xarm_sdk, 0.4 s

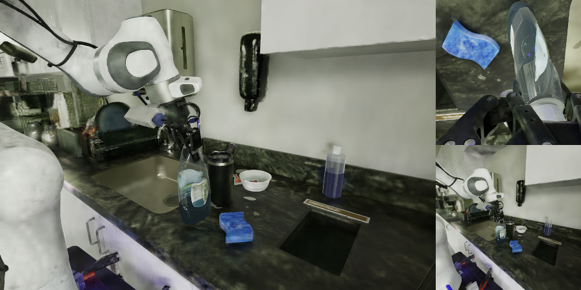R 374 -47 197, 31 -10 -95, 26 96 -1, 42. Camera -90 -461 401, 79 55 -27, 57 -82 -2
arm.set_servo_cartesian([374.0, -47.0, 197.0, -179.3, 18.8, 165.0])
arm.set_gripper_position(406)

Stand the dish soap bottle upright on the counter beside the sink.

arm.set_servo_cartesian([376.8, -47.2, 183.5, -179.4, 18.7, 164.7])
arm.set_gripper_position(13)
